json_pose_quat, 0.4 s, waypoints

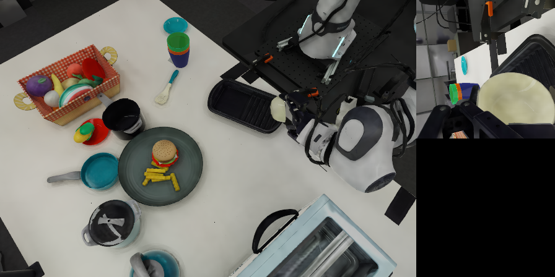R 324 103 100, -27 -87 -42, 11 40 -91, 82. Camera 786 289 769, -30 -34 -89, -75 66 0
{"arm": {"position": [0.324, 0.103, 0.100], "rotation": [0.085, -0.118, -0.833, 0.534], "gripper": 0.082}}

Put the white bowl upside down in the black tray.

{"arm": {"position": [0.319, 0.046, 0.092], "rotation": [-0.131, -0.478, -0.696, 0.519], "gripper": 0.065}}
